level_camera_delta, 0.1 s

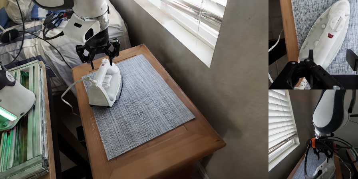R -172 380 478, -15 98 13, 95 11 29, 62. Camera 538, -10 74 66, 99 13 0

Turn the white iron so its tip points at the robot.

R495498510492525494499
